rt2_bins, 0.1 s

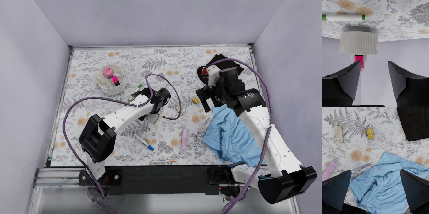R 319 -215 191, 54 18 -82, 49 -86 12, 93. L 347 162 112, 36 52 -77, -84 54 -3, 54. Camera 4 9 896, 37 0 -93, -1 -100 -1

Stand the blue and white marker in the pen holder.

0 128 128 128 128 128 128 0 122 125 127 125 130 127 106
